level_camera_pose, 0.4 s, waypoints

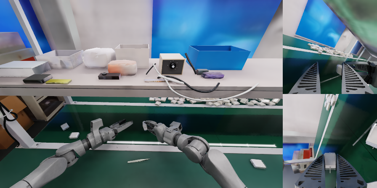R 35 567 509, -55 41 73, 32 91 -27, 37. L -93 538 511, 73 9 67, 63 -46 -62, 71. Base. Camera 658, 0 54 84, 100 1 0
R509642377445541573532591473037 L477634378573509567563454438071 B500500500

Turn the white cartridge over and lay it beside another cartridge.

R511647375450546573555582486031 L473635376567517573572463442072
